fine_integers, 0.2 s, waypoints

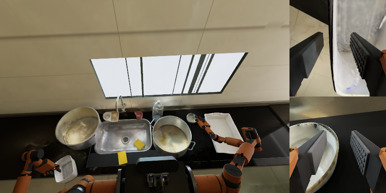R 652 -552 39, 89 1 -46, -4 -99 -10, 35. L 163 755 123, -11 -7 -99, 46 -89 1, 38. Camera -63 39 1269, 65 -1 -76, -4 -100 -2
65203,-55233,3900,-26278,1387,-15917,3491,16308,75531,12309,30036,7346,-1891,3763

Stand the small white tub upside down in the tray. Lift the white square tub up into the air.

65203,-55234,3900,-26262,1430,-15905,0,16328,75557,12322,30031,7356,-1892,0
